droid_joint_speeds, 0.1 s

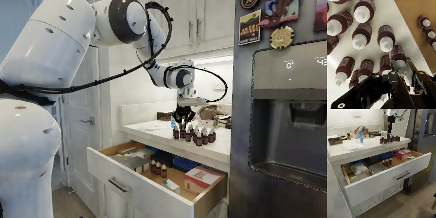R joints -18 27 6 -93 5 128 -51, 705 -136 72, 16 9 -98, -56 83 -2, 19. Camera -183 -369 278, 93 36 -12, 36 -93 0

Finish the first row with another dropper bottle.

[0.12, -0.52, -0.08, -0.71, 0.02, 0.31, 0.59, 1.00]
